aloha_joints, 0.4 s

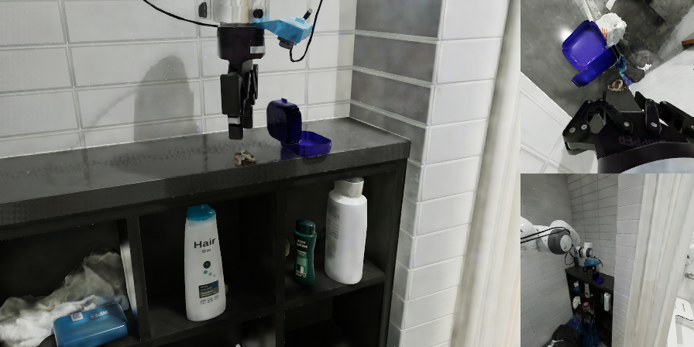R joints -8 55 8 -69 -7 124 -30, 758 -38 344, 0 1 -100, -49 87 1, 67. Camera 250 490 545, 62 -70 -36, -75 -66 -1
[-0.146, 0.960, 0.135, -1.210, -0.124, 2.169, -0.528, 0.76]

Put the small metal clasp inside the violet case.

[-0.145, 1.002, 0.128, -1.213, -0.134, 2.214, -0.528, 0.76]
